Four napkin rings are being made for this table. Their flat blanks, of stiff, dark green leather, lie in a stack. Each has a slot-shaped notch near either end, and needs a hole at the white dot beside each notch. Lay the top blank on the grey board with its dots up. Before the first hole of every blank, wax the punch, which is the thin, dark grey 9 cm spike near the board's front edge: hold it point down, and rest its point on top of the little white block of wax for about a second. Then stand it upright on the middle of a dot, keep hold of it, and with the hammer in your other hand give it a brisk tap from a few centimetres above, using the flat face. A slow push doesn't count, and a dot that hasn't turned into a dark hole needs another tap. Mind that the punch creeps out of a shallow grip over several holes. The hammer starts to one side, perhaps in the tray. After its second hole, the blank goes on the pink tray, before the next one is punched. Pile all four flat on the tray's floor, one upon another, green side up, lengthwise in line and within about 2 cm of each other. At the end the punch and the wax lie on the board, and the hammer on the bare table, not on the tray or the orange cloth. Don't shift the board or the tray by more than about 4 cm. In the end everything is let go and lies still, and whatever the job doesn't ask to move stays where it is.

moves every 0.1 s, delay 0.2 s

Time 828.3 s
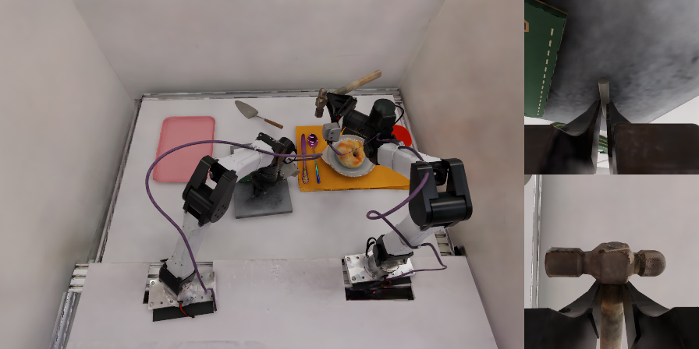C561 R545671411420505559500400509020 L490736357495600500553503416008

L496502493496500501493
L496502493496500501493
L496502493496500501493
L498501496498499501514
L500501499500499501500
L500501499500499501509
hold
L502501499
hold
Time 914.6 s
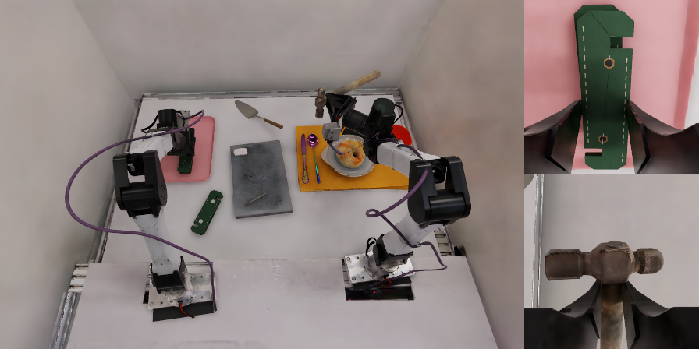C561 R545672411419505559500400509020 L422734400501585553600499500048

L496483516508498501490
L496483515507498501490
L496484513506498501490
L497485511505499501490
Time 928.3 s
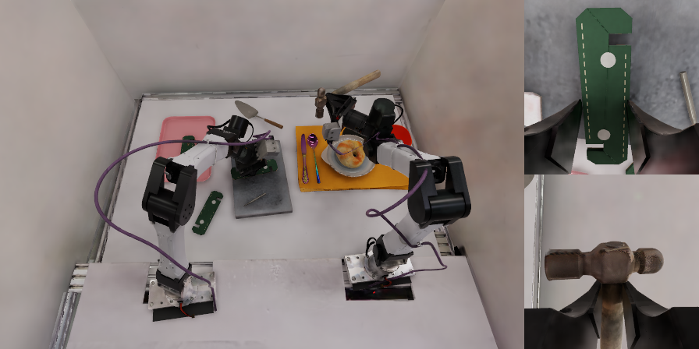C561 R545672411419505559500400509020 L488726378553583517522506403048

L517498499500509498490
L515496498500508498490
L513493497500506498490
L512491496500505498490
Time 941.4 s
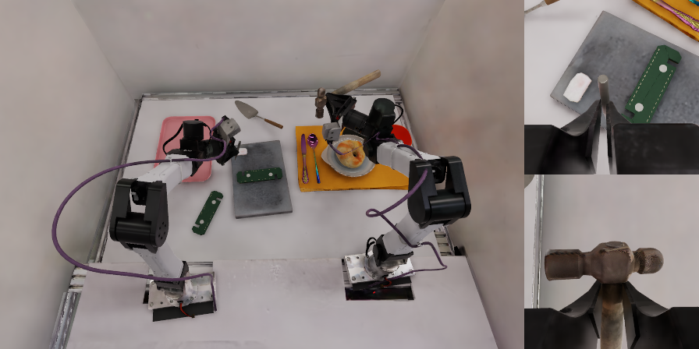C561 R545672411419505559500400509020 L475709388573544553559499419008

L505474530520508481493
L505480524517508487493
L505482517514508492493
L505482513513507494493
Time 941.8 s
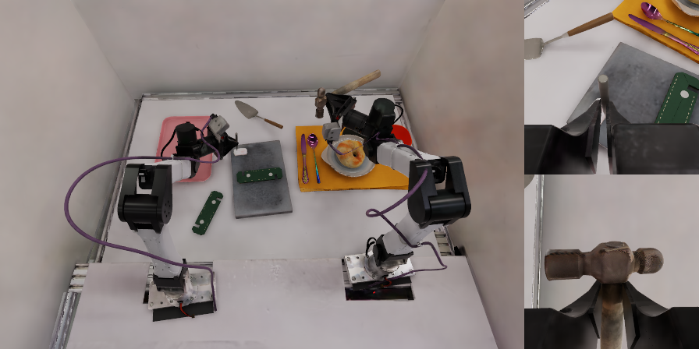C561 R545672411419505559500400509020 L474711398579523557559497419008

L505480511512506496493
L505481511511506496493
L505482509510506497493
L504483508509505497493
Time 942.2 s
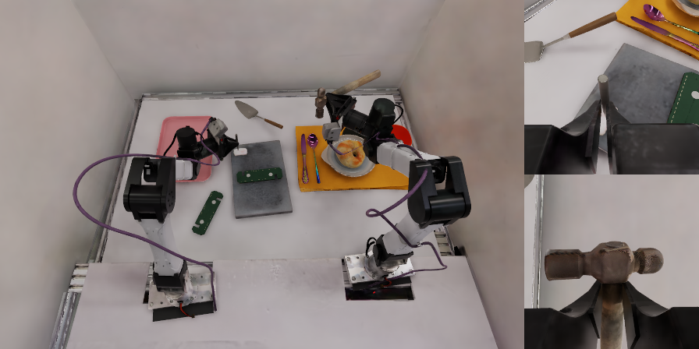C561 R545672411419505559500400509020 L474715401581518556557498418008

L504480508509505497493
L504479508509505498493
L504482507508505498493
L504484506508505498493
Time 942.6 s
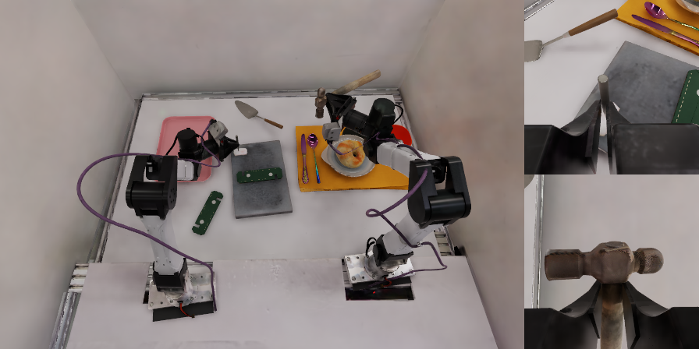C561 R545672411419505559500400509020 L474717401581517556557499418008

L504483506508505498493
L504481506508505498493
L504478506508505498493
L504477506508505498493
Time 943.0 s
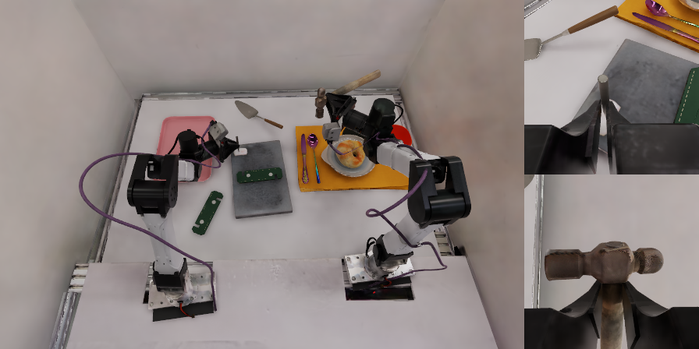C561 R545672411419505559500400509020 L474719401581516556557499418008

L504478505507505498493
L504478505507505498493
L503480505507504498493
L502484504505503499493
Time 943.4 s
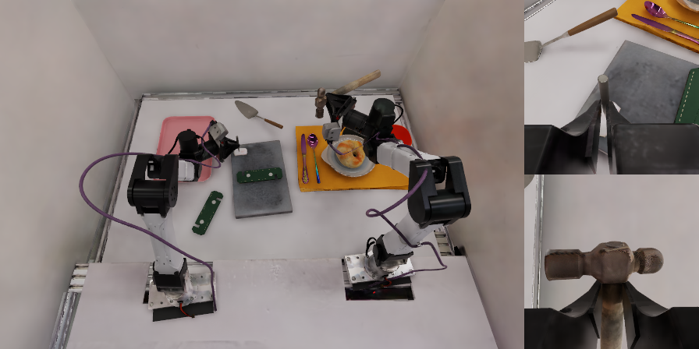C561 R545672411419505559500400509020 L475717402582515555555500417008

L501490502503501499493
L501495501
L500498500
hold
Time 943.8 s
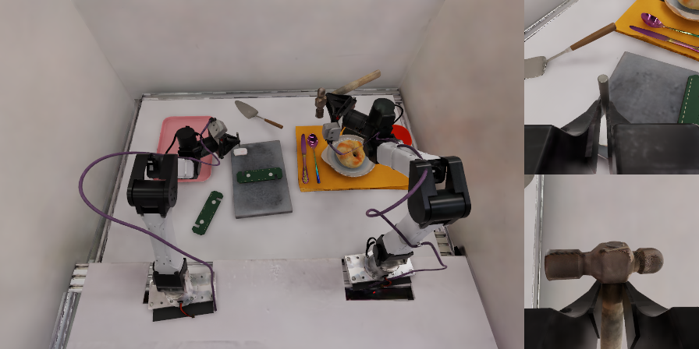C561 R545672411419505559500400509020 L475714403584511553553504415008

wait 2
L500506501498500500493
L501513503497499500493
L501513503496499500493
L500517502496499501493
L499520501495499501493
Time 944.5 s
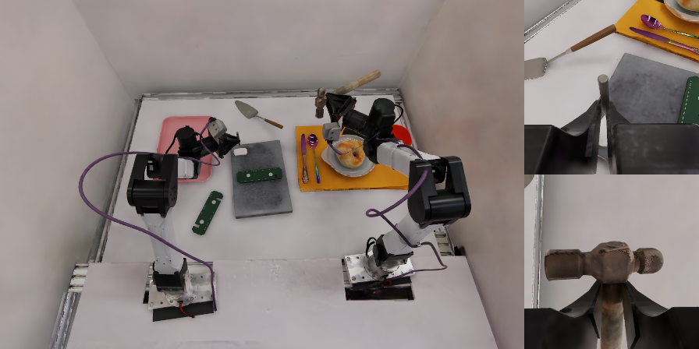C561 R545672411419505559500400509020 L475714403584511553553503415008

L499518501495499501493
L499519501495499501493
L499519501495499501493
L499518500495499501493
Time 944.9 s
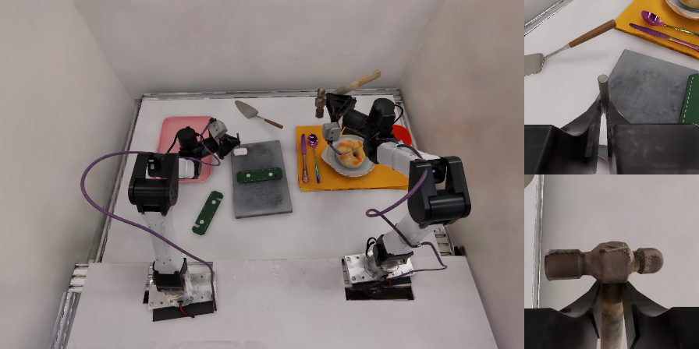C561 R545672411419505559500400509020 L475716403584512553553502415008

L499520500495499501493
L499520499495499501493
L499520499495499501493
L499518500495499501493
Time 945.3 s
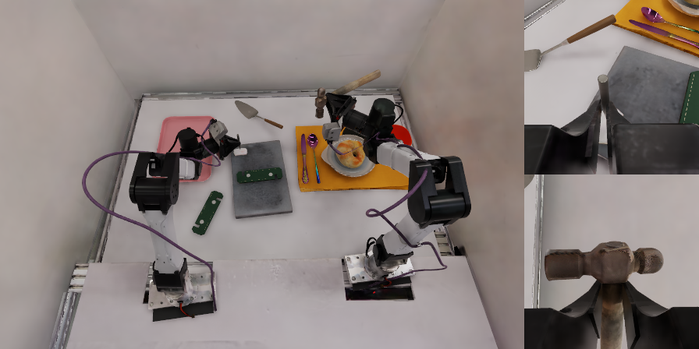C561 R545672411419505559500400509020 L475718403584513553553500415008

L499515500496499501493
L499513500497499501493
L499512500497499501493
L499512500497499501493
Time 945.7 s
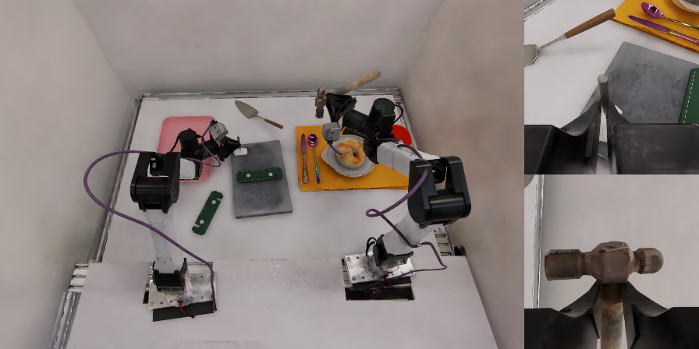C561 R545672411419505559500400509020 L475720403584513552553499415008

L499512500497499501493
L499511500497499501493
L499507501
L499504501
L499504500
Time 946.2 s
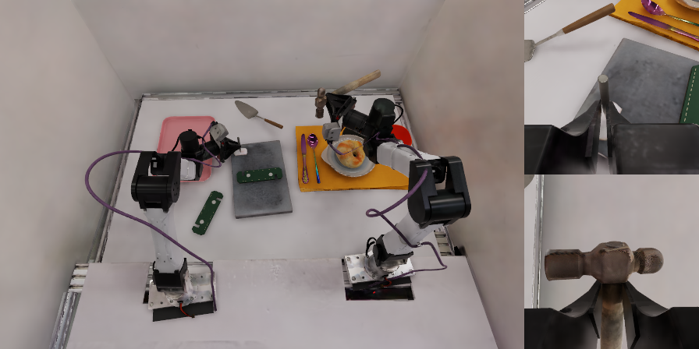C561 R545672411419505559500400509020 L475722403584514552553498415008

L499504500
L499504499
L499504499
L499504499
L500504499
L500504499
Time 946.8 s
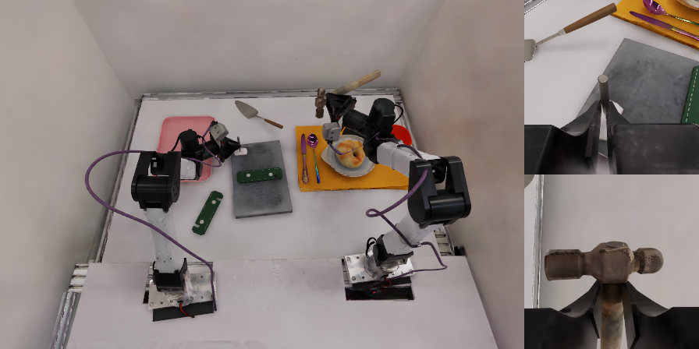C561 R545672411419505559500400509020 L475722403584515553553498416008

L500503499
L500503499
L500501499
L500498499
L500498499
L500498498
L500498498
L500498498
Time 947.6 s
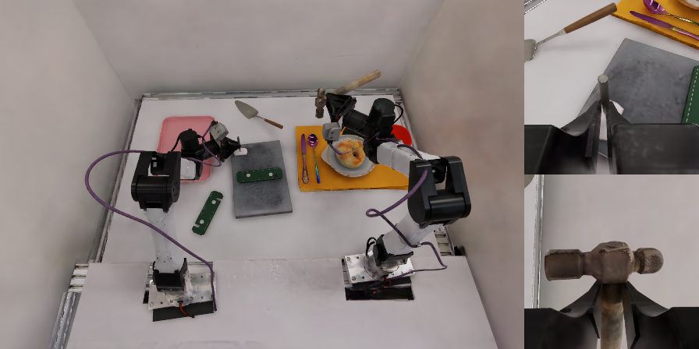C561 R545672411419505559500400509020 L475722403584515553553498415008

L500495498
L500491498
L500492498
L499491498
L500492499
L500492499
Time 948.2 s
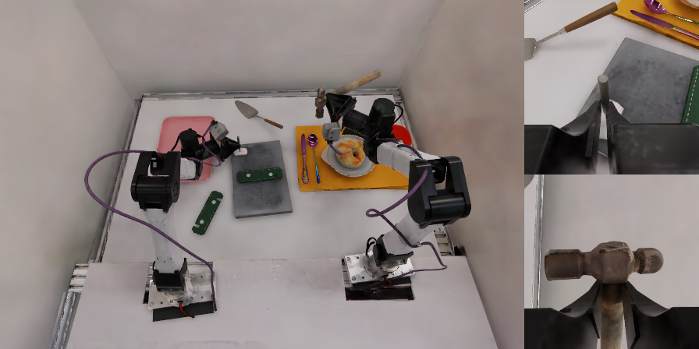C561 R545672411419505559500400509020 L475722403583515553554498416008

L500477499
L500462499
L500459499
L501458502505501499493
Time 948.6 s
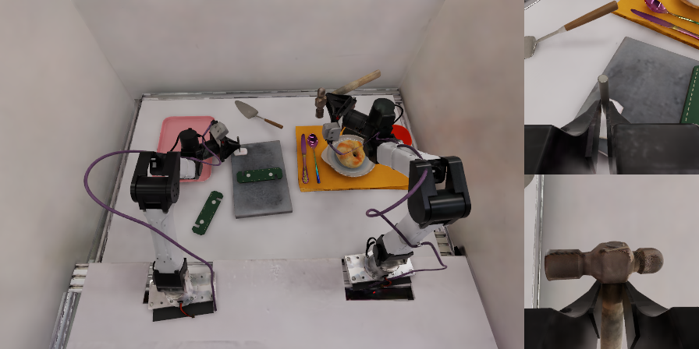C561 R545672411419505559500400509020 L475722403583517553554495416008

L501455505508501498493
L502455505510502498493
L504451504510502497493
L505446504512502497493
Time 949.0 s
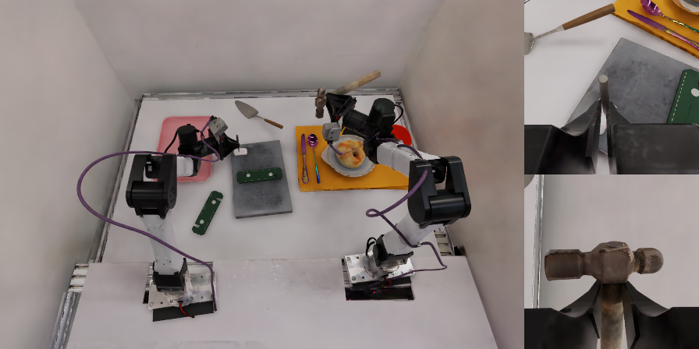C561 R545672411419505559500400509020 L474718401583521552555491417008

L512450498512502497493
L518456492512502496493
R495499497 L526466484511502496493
R490499494500498500490 L534474477510502496493
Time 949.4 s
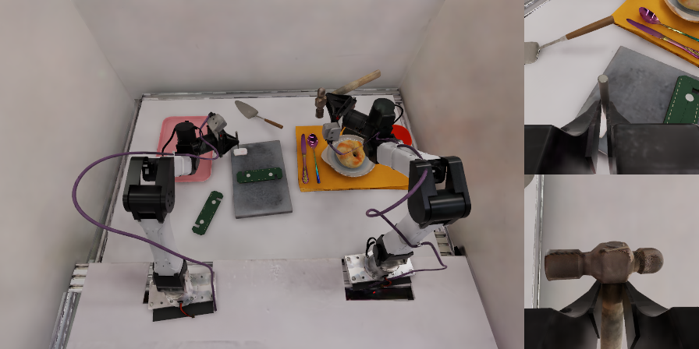C561 R545672411419505559500400509020 L474712401582519553555493417008

R479499487500495500490 L537476475510502496493
R470498481500492500490 L535472478512501496493
R461498475500490500490 L533468480514501495493
R459497470500489500490 L532466482515501495493
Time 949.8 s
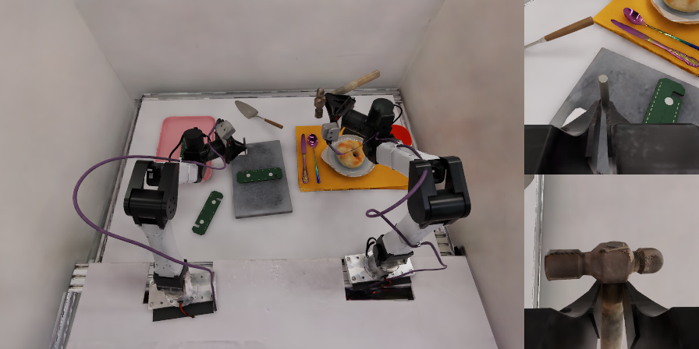C561 R543672411419505558500400509020 L482713394583520552554492416008

R460496469501489500490 L533467481514501494493
R462494469501489500490 L533468480514500494493
R463494470501489500490 L533468479514500493493
R463495470501489500490 L533467480514500493493
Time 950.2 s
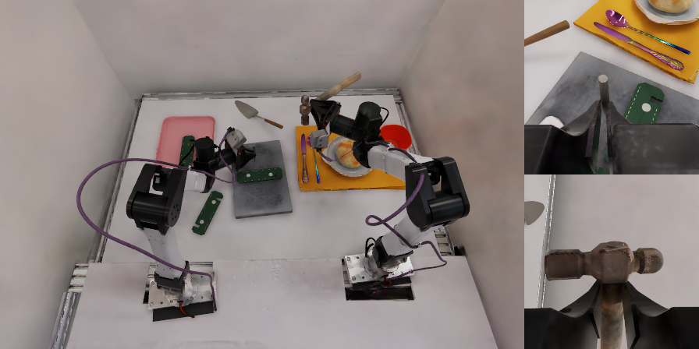C561 R529673403412506547499400509020 L492714386583519552554495416008

R463496470500489500490 L530466483514500493493
R463497469500489500490 L528466485513500492493
R463496469500490500490 L520468490513500492493
R463495470500490500490 L514471494512500492493
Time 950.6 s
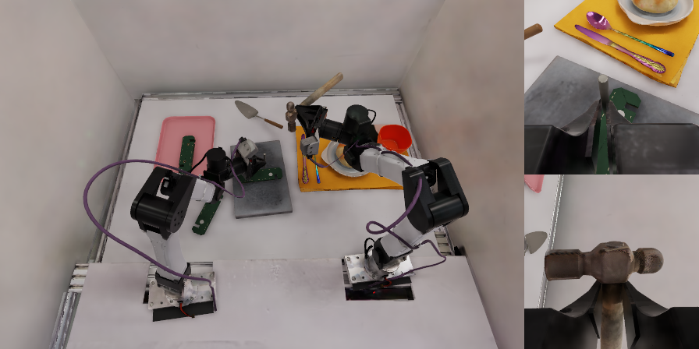C561 R518672397408505538498400509020 L500715380583518552554497416008

R465496472500490500490 L509474498511500493493
R468496475500491500490 L508478500510501493493
R479495483500494500490 L509480499509502493493
R485501488501496500490 L509484498508502494493
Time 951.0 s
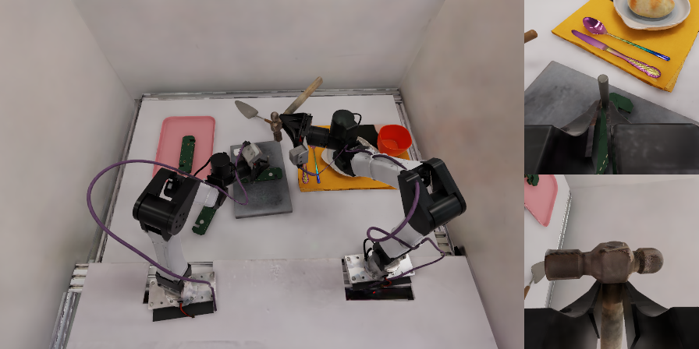C561 R506672388404505527497400509020 L502714378583515554555499417008

R489507493 L509489497507502494493
R492507495501498501490 L509488496507502494493
R493512496 L509488496507503494493
R495517497 L509486496507503494493
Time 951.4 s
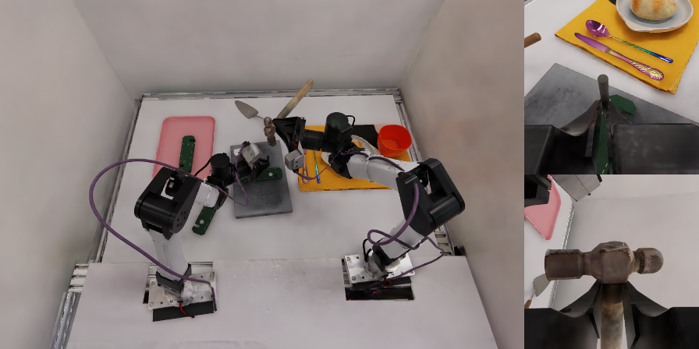C561 R502672384403505523497400508020 L502715379582514555556500417008

R497521497 L509485496507503494493
R497521497 L509485496507503494493
R497518497 L509485495506503494493
R497515497 L509486495506503494493
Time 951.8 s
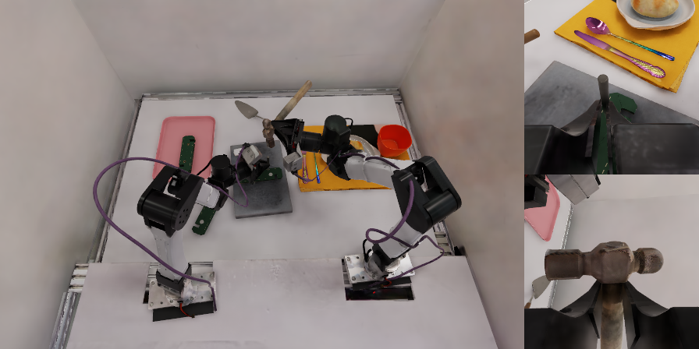C561 R501675384403504523497400507020 L502716379582513555556500417008

R497515497 L509486495506503494493
R498515496 L509486496506503495493
R497513496 L509485496506503495493
R498511496 L509483496507503495493
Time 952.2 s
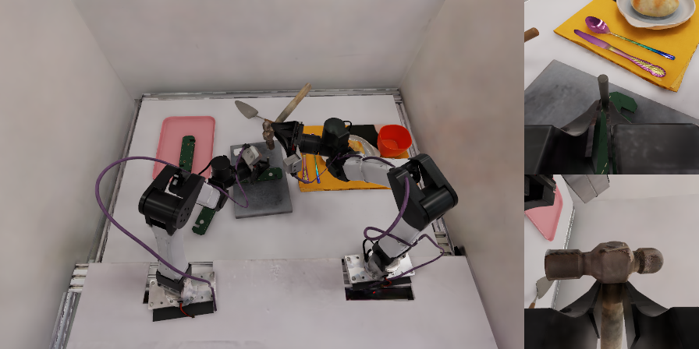C561 R501677384403504523497400507020 L502717379582513555556500417008

R497508497 L509483496507503495493
R497508496 L509483496507503495493
R498509496 L509483496507503495493
R497509496 L508484496506503495493
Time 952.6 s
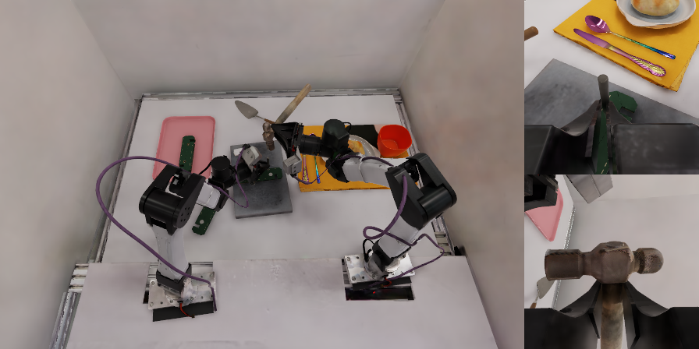C561 R501678384403504523497400507020 L502718379582513555556500417008

R498509497 L506486497505502495493
R498507498 L503489499504501496493
R499503499 L502492499503501498493
L502495499
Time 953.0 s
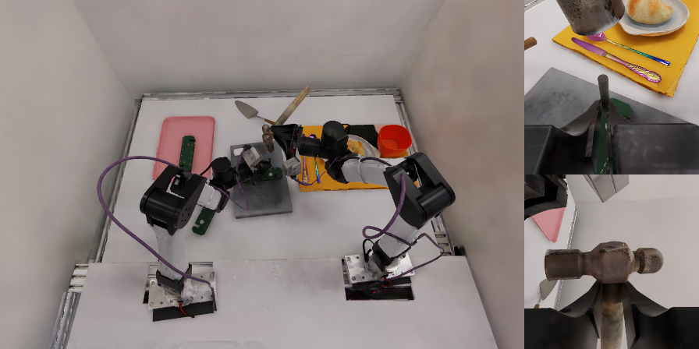C561 R501680383403505522497400508020 L504715378583508555555502416008

R500498500 L501498499
hold
hold
hold
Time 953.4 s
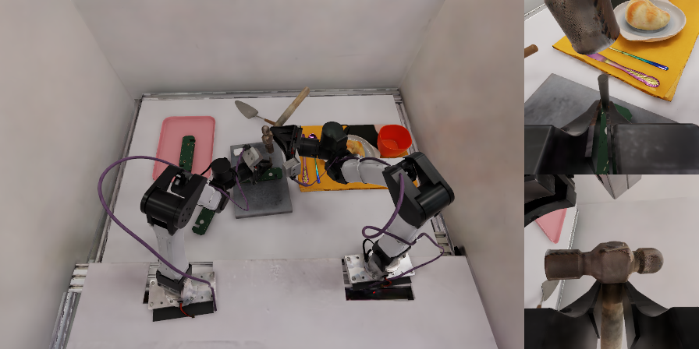C561 R501681383402505522497400508020 L504714378584506554554502416008

hold
R500504500 L499504501499500501493
R500509499 L498509502498500501493
R501513499501500500490 L498512501497500501493
R500516499 L498513502497500501493
R500515499 L498512502497500501493
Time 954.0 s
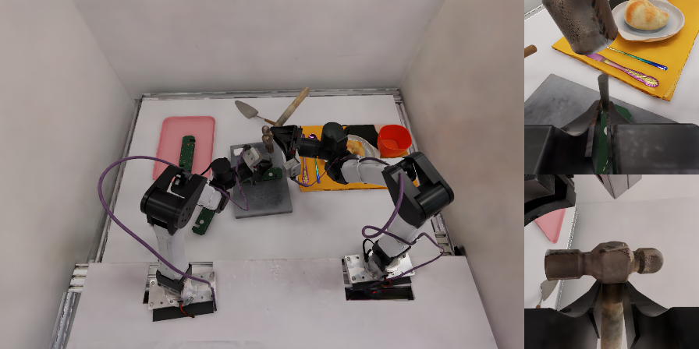C561 R501681383402504522497400507020 L504714378584507554554502416008

R500510500502500501490 L498509502
R500506499503500501490 L498507503
R500506500503500502490 L498507503498499501493
R500507499 L497508503
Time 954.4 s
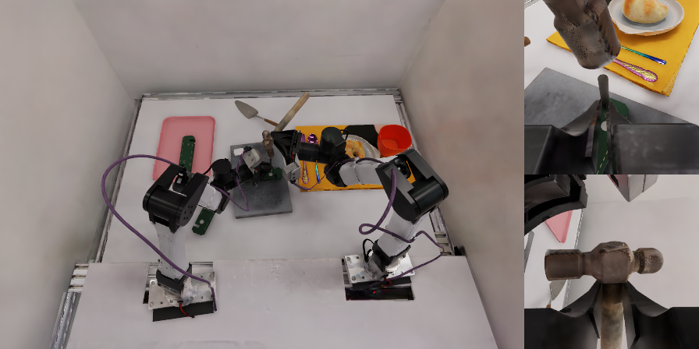C561 R501686383402505522497400508020 L504717377584509553553501415008

R499506499 L497506504
R499504499 L497506504
L497505503
L498504504
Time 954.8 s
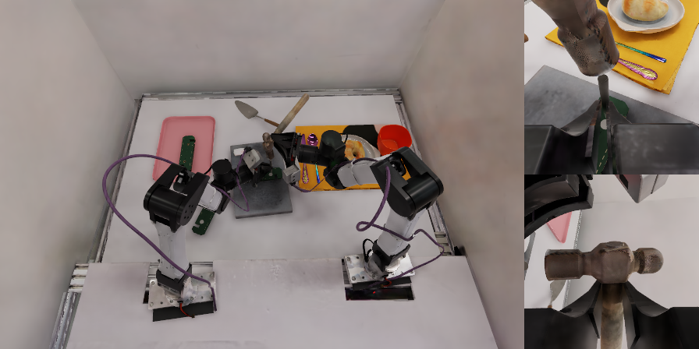C561 R501688383402504522498400506020 L504718377584509553553500415008

L498503504
L498503504
L498501504
R500502500 L498499504
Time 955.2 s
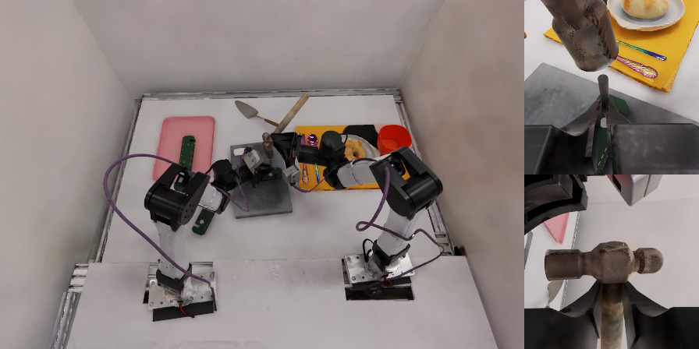C561 R501688383402502521499400505020 L504719377584510553553500415008

L498499504
L499498503
L500498502
hold
